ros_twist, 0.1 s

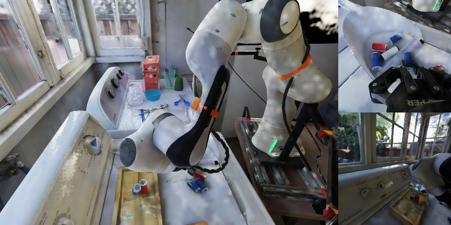R 365 218 26, -48 -56 -68, -76 65 0, 23. Camera 385 679 558, 12 -83 -54, -99 -15 0

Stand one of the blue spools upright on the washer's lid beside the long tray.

twist: {linear: {x: 0.007, y: 0.005, z: 0.030}, angular: {x: 0.00, y: 0.00, z: 0.00}}
gripper: {position: 0.000}
